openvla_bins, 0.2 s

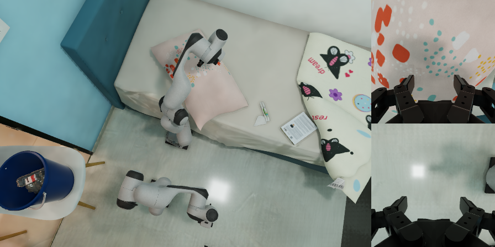R 137 597 1540, -2 29 96, -96 -28 6, 85. L 104 -406 1451, -25 14 96, -51 82 -25, 63. Camera 1742, 0 -28 -96

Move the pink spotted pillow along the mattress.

128 128 128 128 128 128 255 128 130 136 128 128 128 190
